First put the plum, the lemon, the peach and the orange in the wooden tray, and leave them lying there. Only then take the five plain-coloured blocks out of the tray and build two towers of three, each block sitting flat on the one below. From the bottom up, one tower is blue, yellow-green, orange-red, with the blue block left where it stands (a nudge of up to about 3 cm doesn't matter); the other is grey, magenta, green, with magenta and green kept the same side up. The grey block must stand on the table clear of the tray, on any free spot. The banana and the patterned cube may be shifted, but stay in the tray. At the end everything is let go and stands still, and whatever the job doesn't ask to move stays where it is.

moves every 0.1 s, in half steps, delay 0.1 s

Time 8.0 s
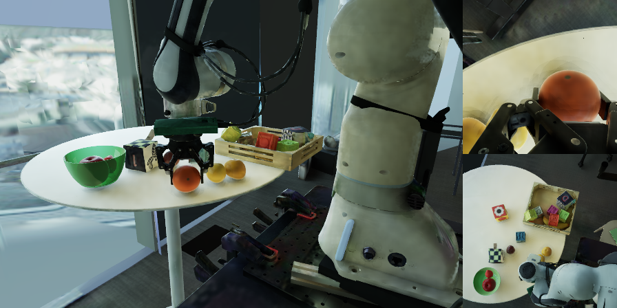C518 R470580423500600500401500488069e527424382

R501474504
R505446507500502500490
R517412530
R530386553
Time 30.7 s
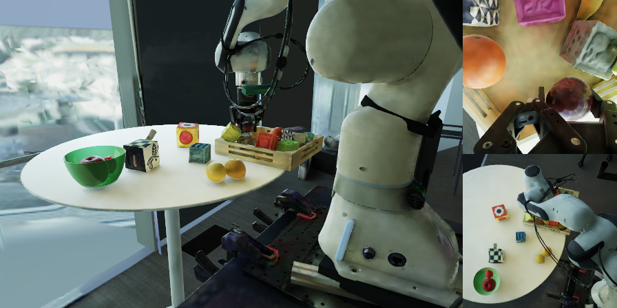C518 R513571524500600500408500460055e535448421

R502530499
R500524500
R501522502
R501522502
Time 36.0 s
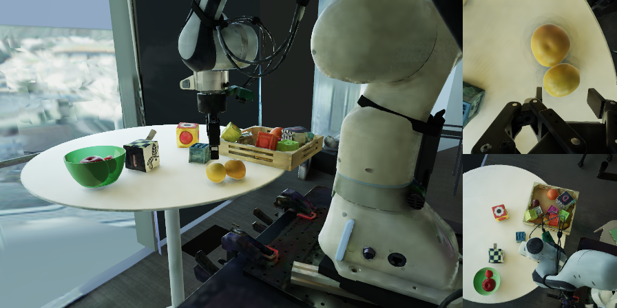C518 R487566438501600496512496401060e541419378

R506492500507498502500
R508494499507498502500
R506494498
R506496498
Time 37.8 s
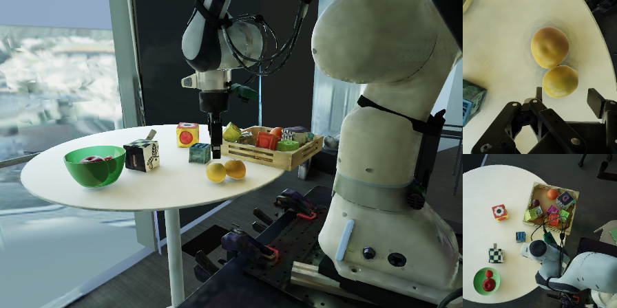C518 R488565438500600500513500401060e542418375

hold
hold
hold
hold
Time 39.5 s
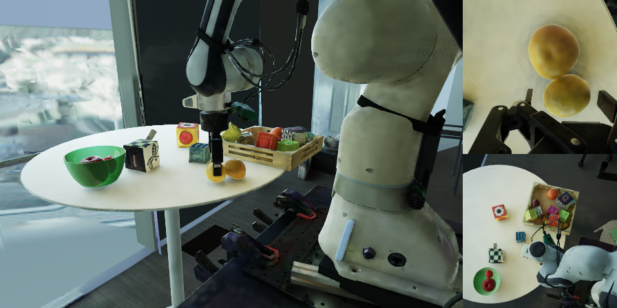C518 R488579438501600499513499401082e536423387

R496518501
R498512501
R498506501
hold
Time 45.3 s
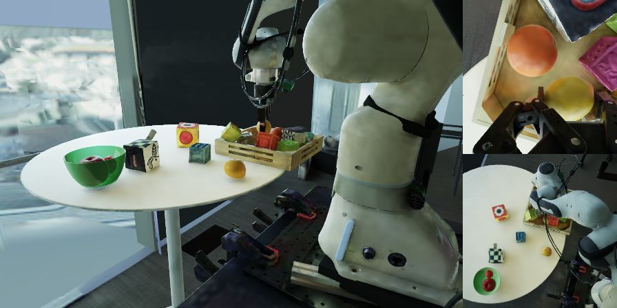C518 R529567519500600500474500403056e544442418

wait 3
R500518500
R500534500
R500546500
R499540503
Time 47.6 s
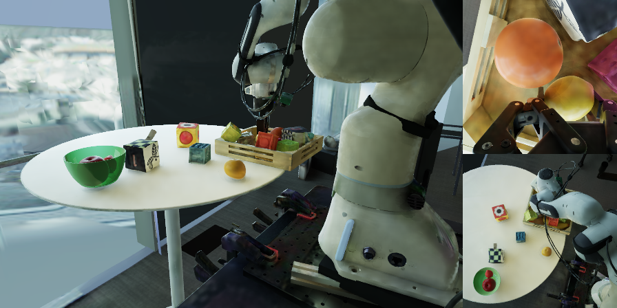C518 R528579520500600500474500403056e543447423

hold
R501500497498500501514
R501500497498500501506
R501500497498500501506
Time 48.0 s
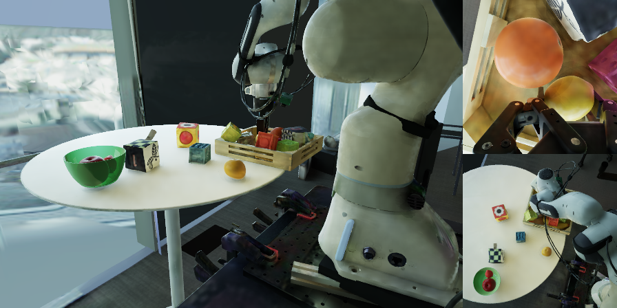C518 R528579520500600500474500403059e543447423

hold
hold
hold
hold
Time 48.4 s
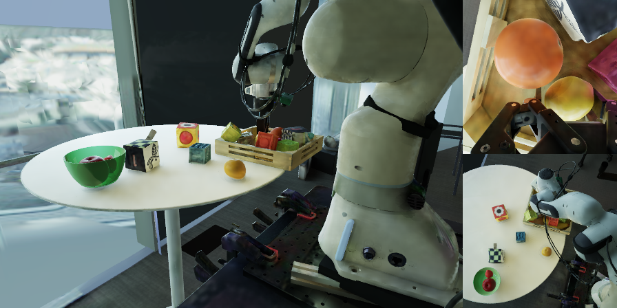C518 R528579520500600500474500403062e543447423

hold
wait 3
R499470498499506498500
R500442500499510498500
R496398489502516499500
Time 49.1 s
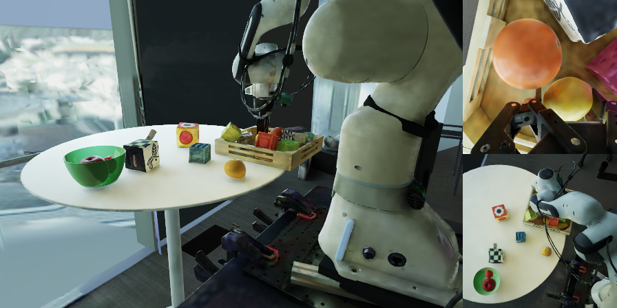C518 R528579519500600499474499403062e543447422

R492364477502524499500
R479358437501528497500
R468366397501532497500
R458410353500532496500
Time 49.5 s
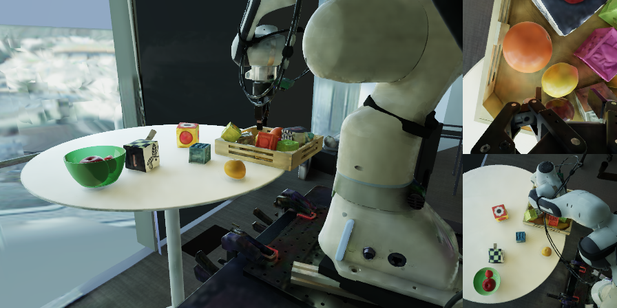C518 R526563518498600499466499406062e544439415

R453450328500534496500
R455482314500534496500
R459500315503534497500
R461506320505534496500
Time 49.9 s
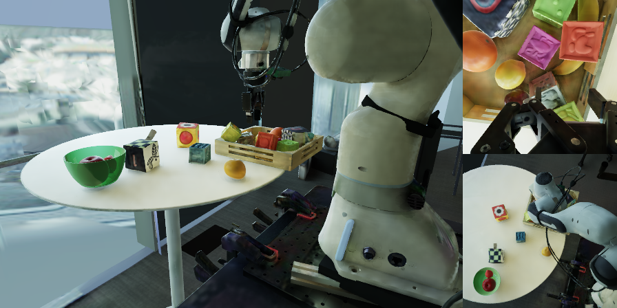C518 R516555496499600497453496412062e543428400

R463504324507532495500
R462502328509532497500
R460500334509532497500
R465502349509530497500
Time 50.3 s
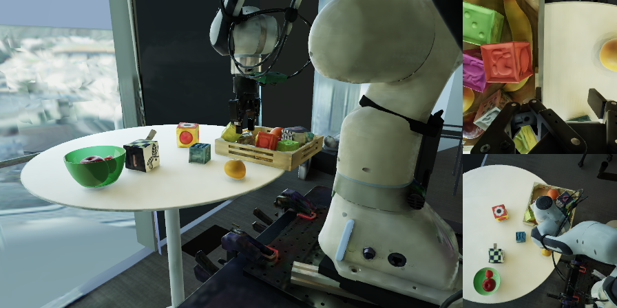C518 R508559471499600495441496420062e544421387

R470504366509526497500
R478510395510522498500
R485514418510520498500
R492520445510518498500
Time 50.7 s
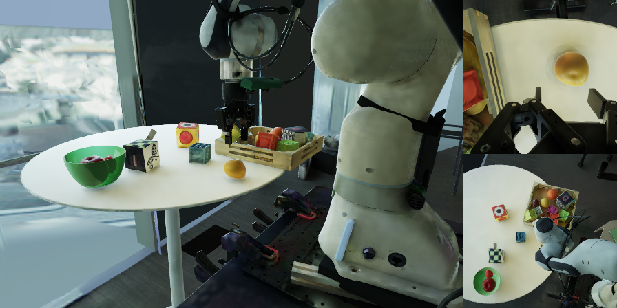C518 R502561451500600495432497427062e545418377

R497526463508516499500
R500516483508510499500
R502508493508508499500
R501502502508506499500
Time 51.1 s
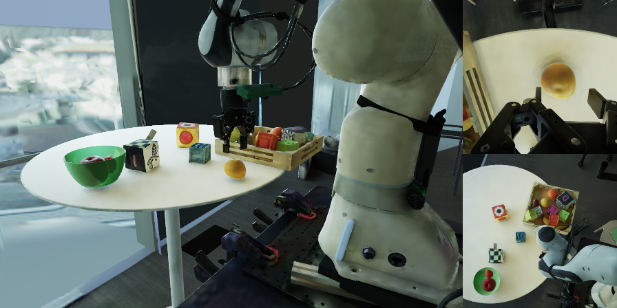C518 R501565445500600496428497430062e545418376

R500500504508504499500
R498498505508504499500
R499498503506504500500
R498498501506504500500
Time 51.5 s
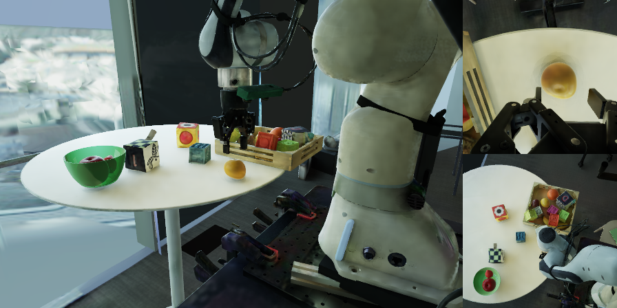C518 R501565445500600498428498431062e545418376

hold
hold
R504496500
R505496502
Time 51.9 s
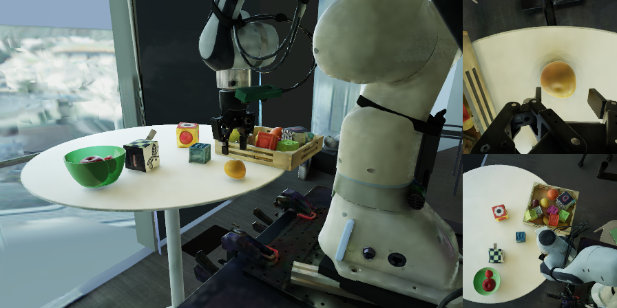C518 R500565445500600500427500432062e545418375

R504496500
hold
hold
hold
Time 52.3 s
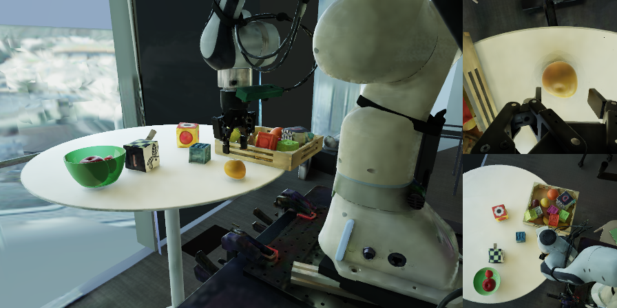C518 R501565445500600500426500432062e545418375

hold
hold
hold
R503520501497498499523
R504538500497498499523
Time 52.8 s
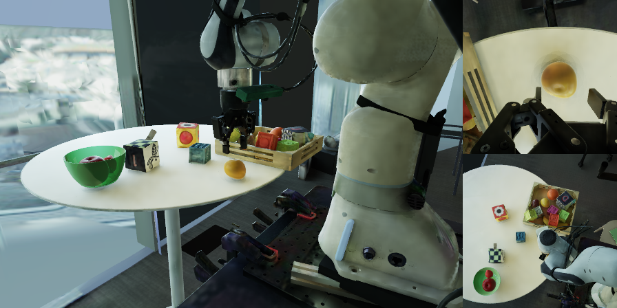C518 R501565445500600500426500432064e545418375

R504556500497498499520
R504568500498498501510
R503568503
R501552504
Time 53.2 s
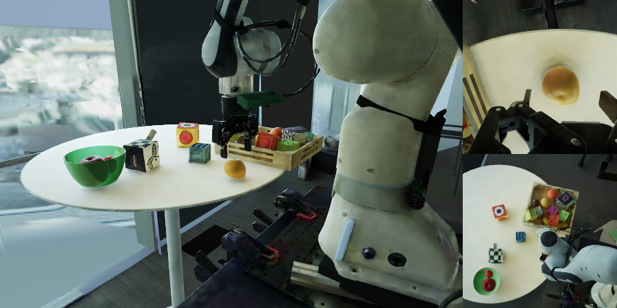C518 R502570444500600500426500433085e543419378

R500544506
R498536507
R497534510
R497534510
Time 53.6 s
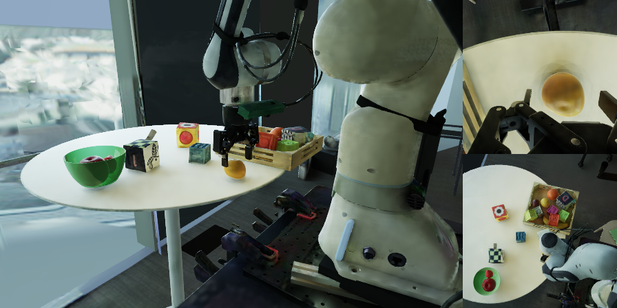C518 R502575443500600500426500433085e541420383

R497534510
R497534510
R497534510
R497528510
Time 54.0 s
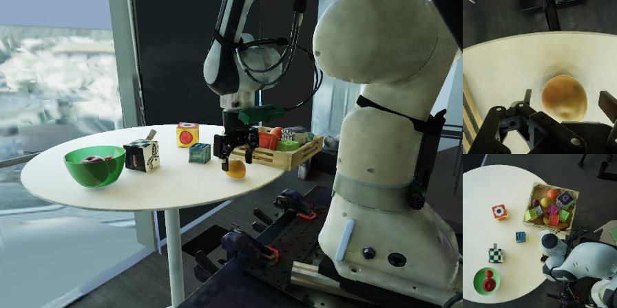C518 R503578443500600500426500433085e539421385

R498522511
R496516512
R496512512
R496512512
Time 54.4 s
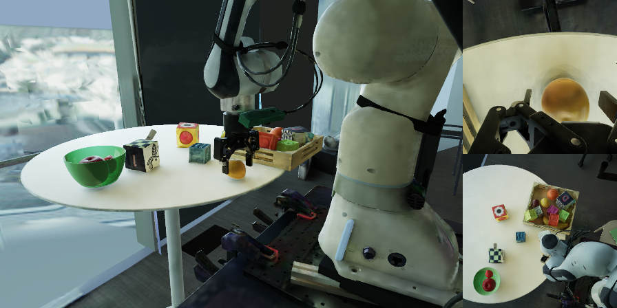C518 R503580443500600500426500433085e538422387

R496512512
R497512510
R498510507
R500506504
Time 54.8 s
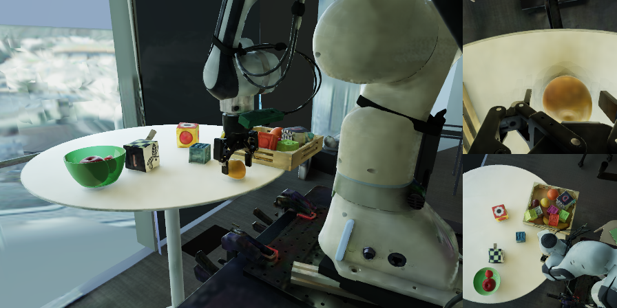C518 R502581444500600500427500432085e538423388

hold
hold
hold
R499496498
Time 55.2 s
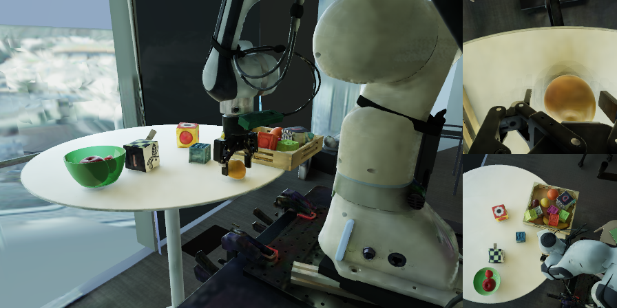C518 R502582445500600499427499432085e537424389

R499496498
R499496496
R499496496
R499496496
R499496496
R499496496
R499496496
R499496498
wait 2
R503498497
R503500497
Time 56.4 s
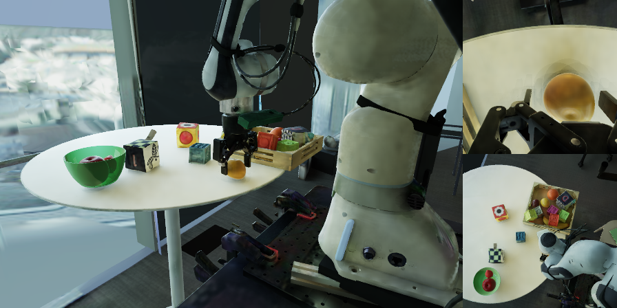C518 R502581445499600500427499432085e537423389

R503500497
hold
hold
hold
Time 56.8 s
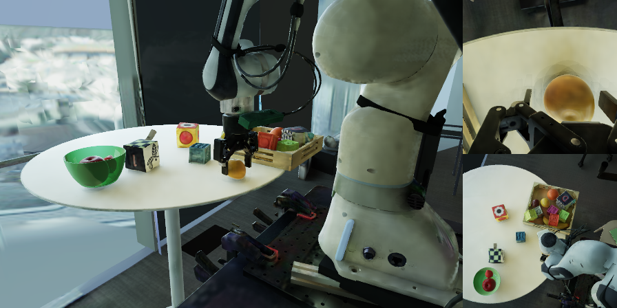C518 R502581445500600499427499432085e537423389

hold
R500500500499500498460
R500500500499500498460
R500500500499500498460
R500500500499500498460
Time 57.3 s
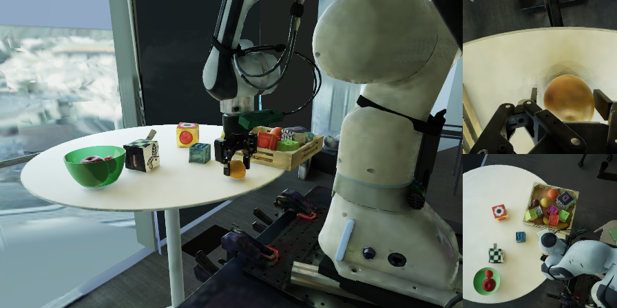C518 R502581445500600499427499432067e537423389

R500500500499500498460
R499502498499500498460
R499502498499500498460
R500502500499500498460
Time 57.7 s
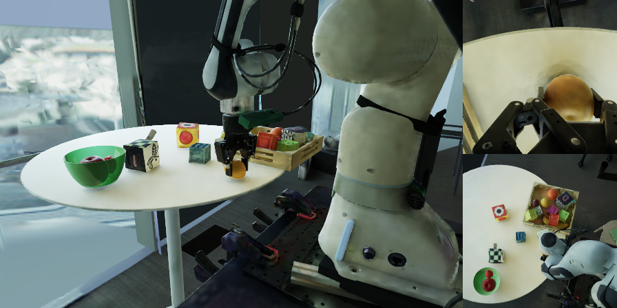C518 R502581444500600499427499432056e537423389

hold
hold
hold
hold
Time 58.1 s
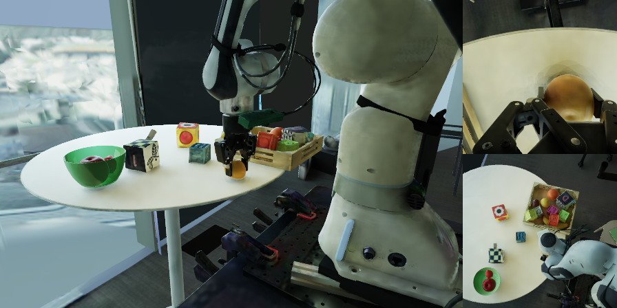C518 R502581444500600499427499432056e537423388

R500470504500504500490
R501440508500508500490
R507398531503514501490
R511364553503516503490
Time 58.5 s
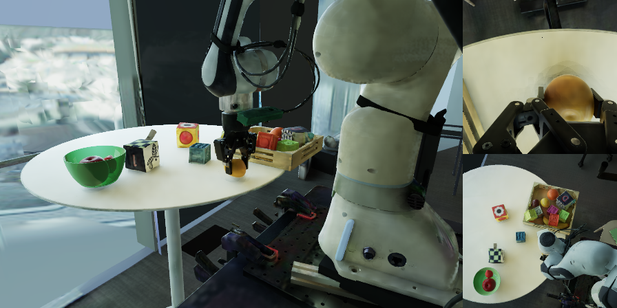C518 R502578445501600498425499433056e539422386

R524364593505520502490
R533378624503522503490
R543416650503522501490
R550452669500522500490
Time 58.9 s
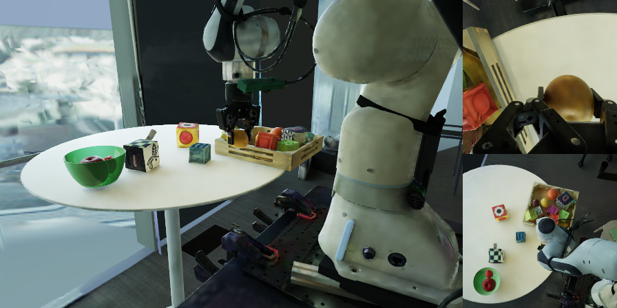C518 R505559457500600499419500441056e546418378

R547480679500520500490
R543498687498518501490
R539506690498518501490
R535508692496518501490
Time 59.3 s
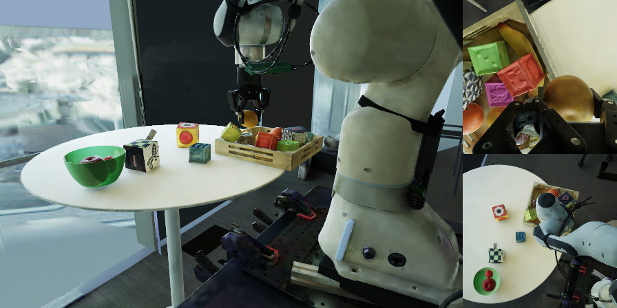C518 R514551481501600501412501453056e545421386

R531506693497518503490
R528504697498516505490
R528512697498516505490
R529520698496516506490
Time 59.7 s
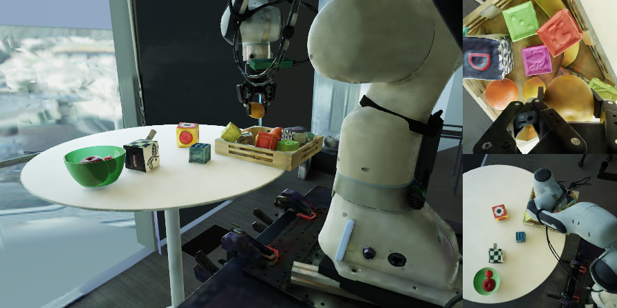C518 R521548507503600501407503464056e542429402

R521550678496516508490
R514578659498514507490
R503600618498512507490
R496608587498510507490
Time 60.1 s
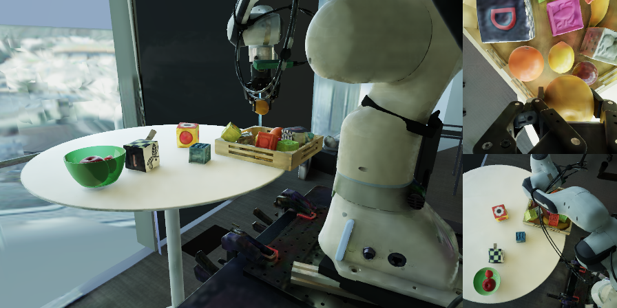C518 R527551529503600500404503472056e540442417

R489598557498508507490
R487582539500508506490
R487552528501506508490
R487530524503504509490
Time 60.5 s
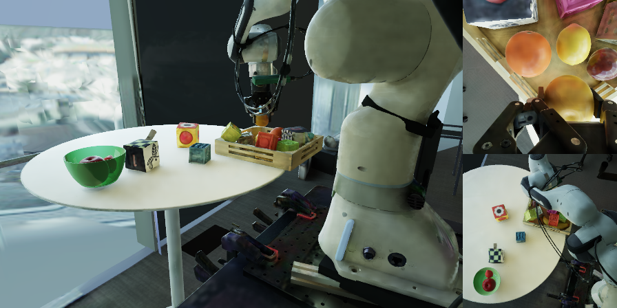C518 R528564535504600498403503476056e539453426

R489518521503502509490
R490512519503502509490
R491514516503502509490
R492516514503502509490
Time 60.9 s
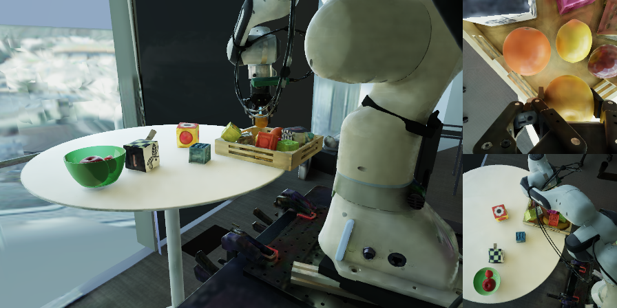C518 R527565537504600498403503477056e538455427

R494518513503500508490
R495514510
R495510508
R493504505
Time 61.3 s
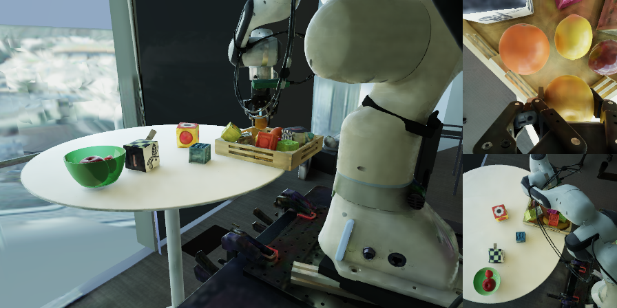C518 R527567538501600499402501479056e539456427

R494498502
R497496499
R499496498
R501498497
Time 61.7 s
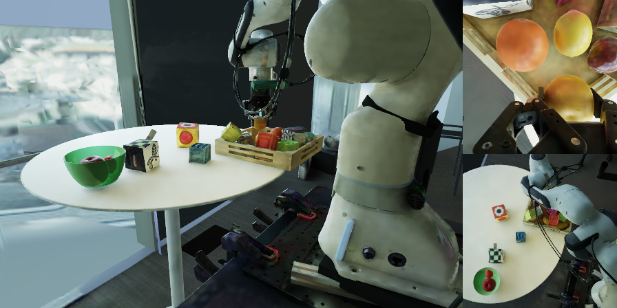C518 R526567539500600500403500477056e539457428

R501498497
R501498497
R500498496
R500498496
R500498496
R500498496
R500498496
R500498496
R500498496
R500498496
R500498496
R500518496
R500534496
R501544497
R501540502
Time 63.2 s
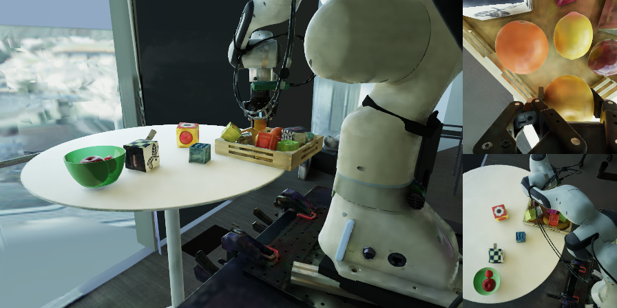C518 R526569538500600499403500477056e539457428

R500540506
R501538508
R500536511
R500534511
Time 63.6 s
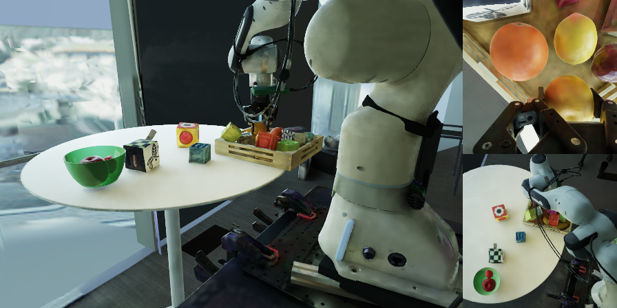C518 R526573537500600499403500477056e539458429

R500532511
R500532511
R500532511
R500528511
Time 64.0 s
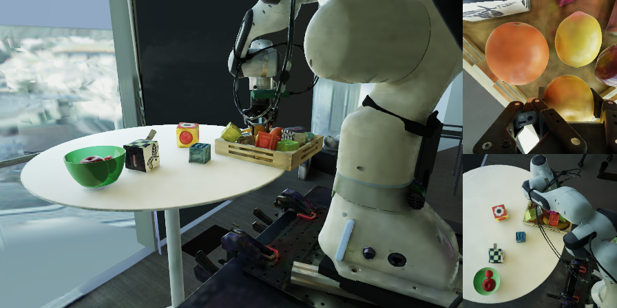C518 R526576537500600499403500477056e538459429

R500522513
R500516513
R500512513
R499512513
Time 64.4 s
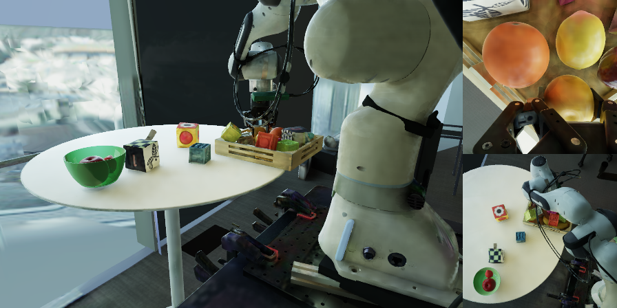C518 R527578537500600499403500477056e538460430

R499512513
R500512511
R500510511
R499506509
R498502507
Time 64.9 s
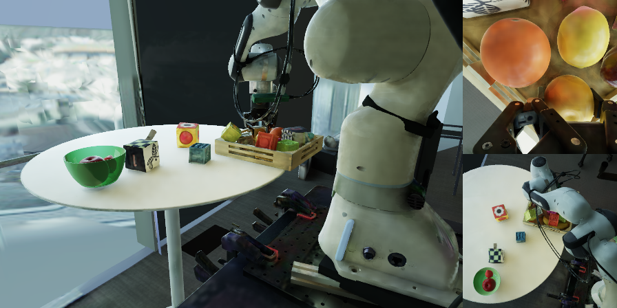C518 R527579538500600499403500477056e538461430

hold
hold
hold
R500498496
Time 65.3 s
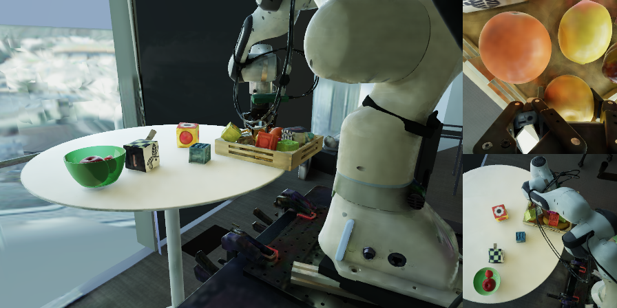C518 R526579539500600500403500477056e538462431

R500498496
R500498496
R500498496
R500498496
R500498496
R500498496
R500498496
R500498496
R500498496
R500498496
R500498496
hold
R501498497500500500514
R501498497500500500506
R501498497500500500506
